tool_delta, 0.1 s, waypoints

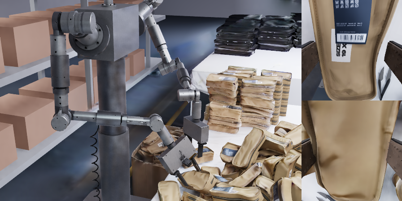R 175 830 1329, 54 84 -10, -71 38 -60, 78. L 218 849 1595, 0 100 0, 49 0 -87, 78. Base. Camera 911, 0 34 94, 100 0 0

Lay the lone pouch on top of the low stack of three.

R500501502503500500500 L499500500500500499500 B499500500
